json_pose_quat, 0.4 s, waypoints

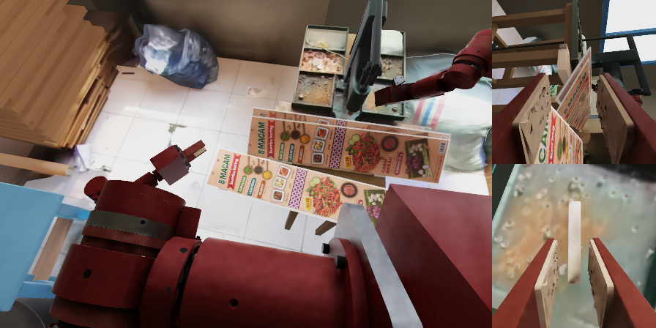R 576 -58 698, 45 13 -88, 28 -96 0, 17. L 336 494 705, 74 -67 -8, -1 -14 99, 27. Camera 27 244 1387, 37 14 -92, 16 -98 -8
{"right": {"position": [0.576, -0.058, 0.698], "rotation": [0.034, -0.960, -0.136, -0.240], "gripper": 0.017}, "left": {"position": [0.336, 0.494, 0.705], "rotation": [0.604, 0.688, 0.260, 0.307], "gripper": 0.027}}

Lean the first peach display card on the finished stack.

{"right": {"position": [0.551, -0.065, 0.735], "rotation": [0.055, -0.961, -0.129, -0.237], "gripper": 0.016}, "left": {"position": [0.340, 0.480, 0.671], "rotation": [0.639, 0.656, 0.277, 0.289]}}
